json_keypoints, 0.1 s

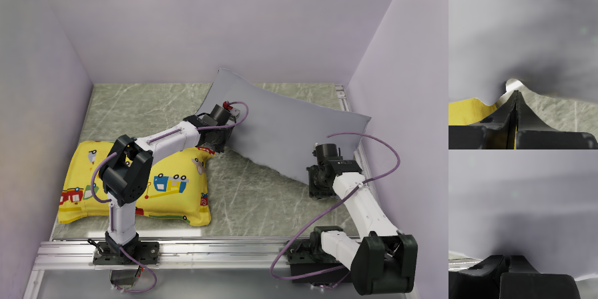R 168 -308 83, 26 -6 -96, -7 -100 5, 0. L 355 7 89, 44 -29 -85, -50 -87 4, 0. Camera -175 6 965, 51 -1 -86, -1 -100 1
{"right": {"points": [137.1, -300.0, 198.2, 168.9, -297.6, 82.1, 167.6, -317.6, 83.1]}, "left": {"points": [301.3, 42.6, 190.7, 349.6, -1.4, 89.5, 359.6, 16.0, 88.7]}}

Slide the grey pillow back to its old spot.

{"right": {"points": [173.3, -318.3, 207.8, 219.8, -308.2, 97.2, 219.5, -328.2, 97.0]}, "left": {"points": [308.4, 30.9, 186.2, 357.9, -9.1, 84.0, 367.1, 8.6, 83.4]}}
